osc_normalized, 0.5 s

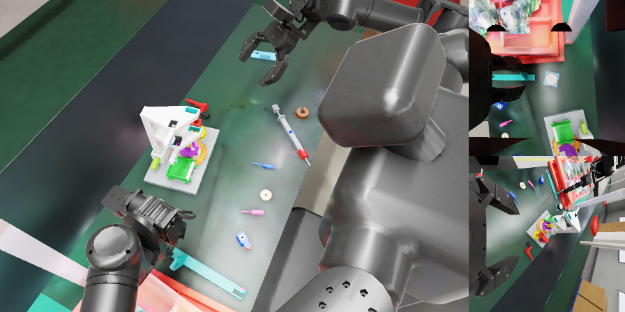R 399 -315 190, 40 58 -71, 83 -56 0, 107. L 340 187 108, -1 -1 -100, -3 -100 1, 37. Camera 101 321 886, 25 -46 -85, -88 -47 0

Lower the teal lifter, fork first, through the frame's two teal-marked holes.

[0.001, -0.002, 0.000, 0.000, 0.000, 0.000, -1.00, -0.003, 0.007, -0.029, 0.004, -0.002, 0.001, 0.30]
